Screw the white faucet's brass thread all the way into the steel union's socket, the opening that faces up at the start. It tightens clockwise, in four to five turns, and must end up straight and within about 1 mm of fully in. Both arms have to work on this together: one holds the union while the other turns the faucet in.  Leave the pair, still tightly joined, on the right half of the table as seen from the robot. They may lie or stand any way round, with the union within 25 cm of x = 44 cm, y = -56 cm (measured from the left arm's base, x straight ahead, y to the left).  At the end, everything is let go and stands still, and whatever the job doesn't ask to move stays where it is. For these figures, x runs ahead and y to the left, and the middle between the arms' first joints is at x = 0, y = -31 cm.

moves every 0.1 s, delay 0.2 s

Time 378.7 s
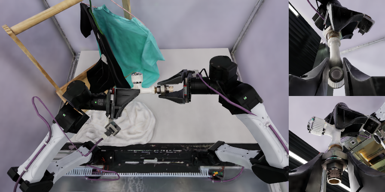C560 R505621327404521518504576435040 L490623323599498488508588548023

R500496500 L501504499
R500496500 L501504499
R500496501 L500503499
R500496501 L500503499
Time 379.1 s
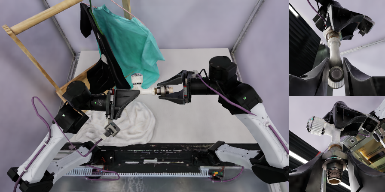C560 R505621326404521516505576435040 L490623322599498487508588547023

R500496501 L500503499
R500496501 L501503500
R500496501 L500502501
R500497501 L500502502
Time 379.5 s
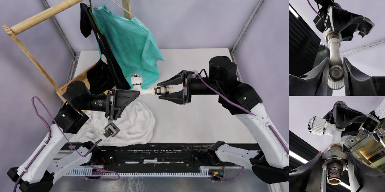C560 R505621326404521516505576435040 L490623322599498485508588547023

R500496501 L500502502
R500497501 L500501502
R500497501 L501502502
R500497501 L501501502
R500497501502500500521 L501501501
R500497501502500500521 L500501502
R500497501502500500517 L500501502
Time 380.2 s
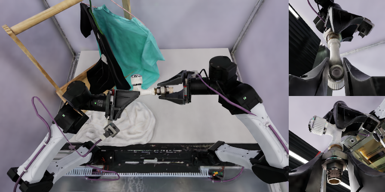C560 R505621326404521516505576435041 L490623322599499485508588546023

R500502500 L500496502502499498490
R500503501 L500495501503499498490
R500504501 L500495501503499498490
R500505501497500498500 L500495501503499498490
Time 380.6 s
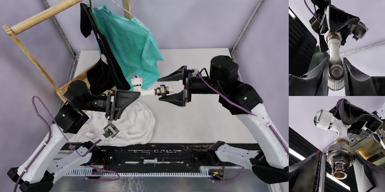C560 R505619326403518517504578438060 L490625322599500485507590543023

R510507497496498497520 L500496501503499498490
R520509492495495497520 L500496501503499498490
R531508491496495497514 L499495500503499498490
R536510487497493496500 L498490498505499497490
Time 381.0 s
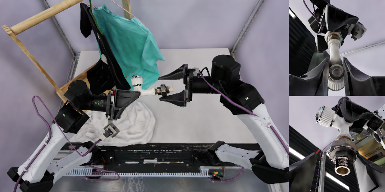C560 R506617326403517518502579439072 L490626322599500485506590543023

R525511490515492494500 L497487495486503497490
R512513493532490492500 L496483492467506497490
R501518493545486490500 L496480491451509497490
R499519497553485489500 L495477490444511496490
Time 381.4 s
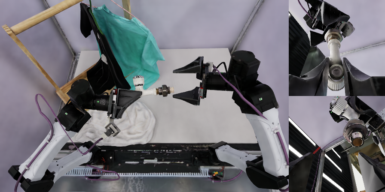C560 R517613327404514522501586450080 L491627324599501484505594534023

R499518499556484489500 L494477492443511496490
R500516500557484490500 L494479494443511497490
R501516501556484491500 L494480497442511498490
R502515501557484492500 L495481498442510498490
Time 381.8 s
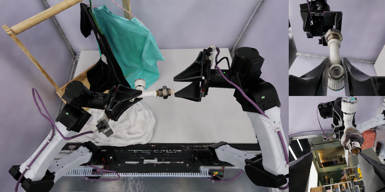C560 R517613325402512519512599500080 L491625322597490477506598481023

R503515500560484492500 L496483501438510498490
R503515501563483493500 L496484502434510498490
R502515501568482493500 L496486507428510498490
R502514502571482493500 L496485511423509498490
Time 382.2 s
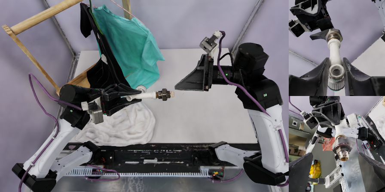C560 R518614324401509513515580558080 L490623321595480475498572431023

R501514502574482494500 L497484515420508497490
R501514501575483494500 L498484519417507497490
R500516500575483494500 L498487521416506497490
R500515497576484494500 L498489523415505497490
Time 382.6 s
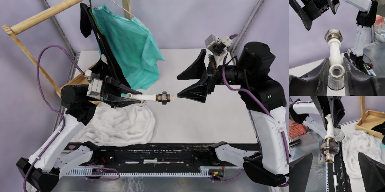C560 R519614324400508506507519598080 L490625322594472481484512402023

R499516494575484494500 L499491523415504497490
R498518492575484494500 L500494525414504498490
R497522493572485493500 L500498525415503499490
R496527495570485492500 L500500523416503499490
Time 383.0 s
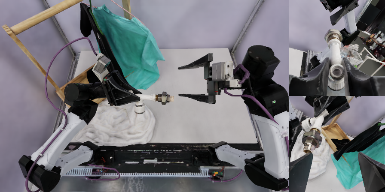C560 R520613325400509502497442581080 L490625323595469495477441422023

R496531497555487492500 L499499517431501499490
R496534499541489492500 L498497512445500498490
R496533498522492493500 L498496509465498497490
R495532500506493493500 L498495509478497497490
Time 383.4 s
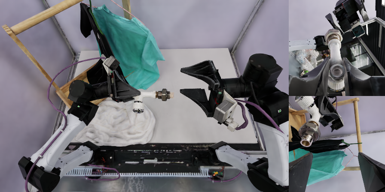C560 R521612324401512501489403520080 L491627325597476509478404482023

R495530499496495494500 L498495509488495497490
R496530499491496494500 L498494509493495497490
R496529500488496494500 L498494508496494497490
R496530500487496494500 L498494507498495497490
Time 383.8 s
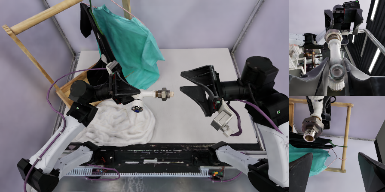C560 R521612324401514501486401497080 L491627325597479512479402504023

R496527499487497495500 L498494506499495498490
R497522500489497496500 L499495504500496498490
R498514499492498497500 L499496502
R500506498495499498500 L499497500
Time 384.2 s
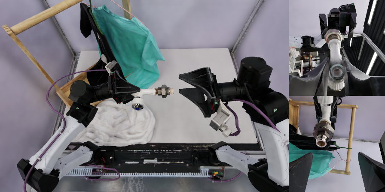C560 R521617324401517499483401502080 L491626327596479516477403506023

R500502498
R501498497
R501495497
R501495498
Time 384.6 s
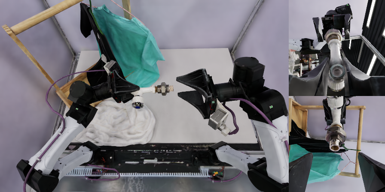C560 R520621324402519496480402509080 L490626328596478519476403506023

R501495498
R501495498
R501496499
R500497499
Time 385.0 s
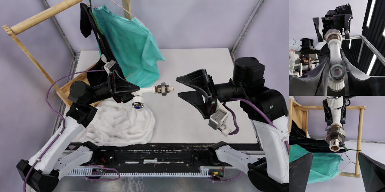C560 R520621324402519496480402509080 L490626327596478519476403506023

hold
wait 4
R494496506493504504500
R489493511486508506500
R481497514478510508500
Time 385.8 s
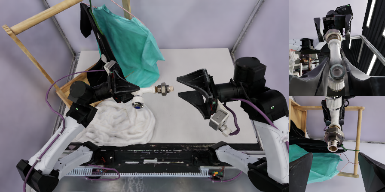C560 R520620324402519496481402508080 L490626327596478519476403506023

R477498516474512509500
R474503515480511506494
R473505515488509503494
R477505514495507501491
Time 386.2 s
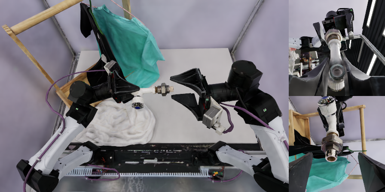C560 R514620323401513495487404526079 L490626327596478518476403506023

R480507513497506500495
R486511514497505498487
R491511512497504498490
R496509511498504498460
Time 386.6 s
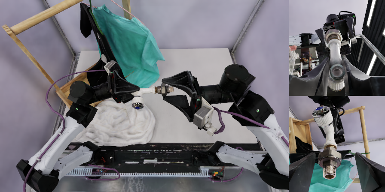C560 R507620321401510495489405531069 L490626327596478518476403506023

R497507509499504499467
R498507509499504499477
R498504509500504500488
R498504509500503500488
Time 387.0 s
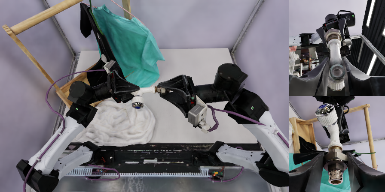C560 R506622323401512495487407534040 L490625327596477518476403505023

R498504509500503500488
R498504508500503500490
R498504508500503500490
R499502507500503500490
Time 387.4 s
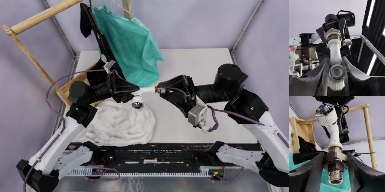C560 R506622323401511495488407533040 L490625327596477518476403505023

R500501506
R501500505
R500500504
R500500503
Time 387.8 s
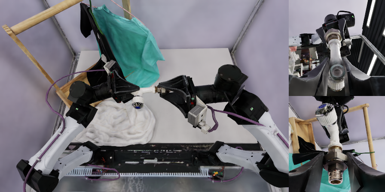C560 R506622323401511496488406533040 L490625327596477519476403505023

R500500503
R500500503
R500500503
R500500502
R500500502
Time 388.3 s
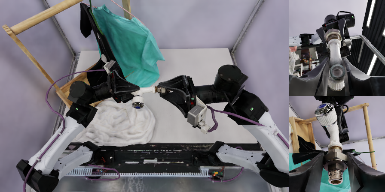C560 R506622323401511496488407534040 L490625328596477519476403505023

R500500502
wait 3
R503499500482502500490 L499497497519498499490
R505499499463504501490 L499494495538495499490
R505497499445506502490 L498492493558492498490
R504494498433507504490 L497490491571491497490
R502492496428506504490 L496488489577490496490
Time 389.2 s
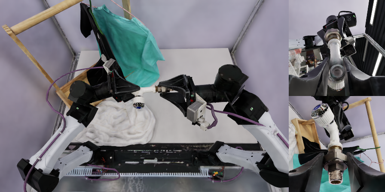C560 R506623324401510499491413548040 L491626328595476518477403492023

R502491496425506505490 L495488489580489496490
R502491496425506505490 L496489488580489496490
R502491496426506505490 L496490489580489496490
R502491496428506506490 L497490489580489496490
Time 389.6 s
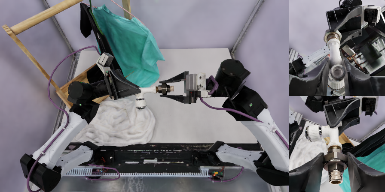C560 R506622325400506503500459591040 L491625329594467507479427435023

R503490496429507506490 L497491490579489496490
R503490496429507506490 L498492491578489496490
R503489497429507506490 L499494493578489497490
R504490498430507506490 L500497494576489497490
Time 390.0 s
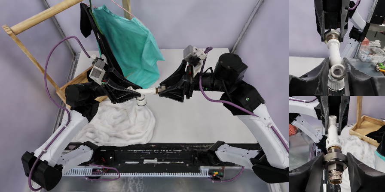C560 R506622326401506508510526596040 L490625327593465491485486402023

R504491498430508506490 L501500495573490498490
R504493497436507506490 L501503495565491498490
R503495497440506505490 L502504495559492499490
R503496496448505505490 L502505495551493500490
